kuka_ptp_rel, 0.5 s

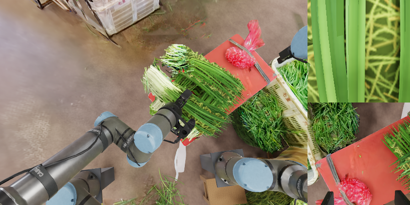R joints -101 -83 -103 -83 90 166, 406 -575 712, 0 1 -100, -4 100 1, 87. L joints -134 -97 -128 2 88 92, 320 -156 628, 48 -54 -69, -47 51 -72, 88. Camera 148 -20 1329, 25 -1 -97, -13 -99 -2

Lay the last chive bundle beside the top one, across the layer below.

L: PTP_REL {A1 -0.39, A2 -0.53, A3 16.86, A4 -37.90, A5 0.78, A6 0.91}
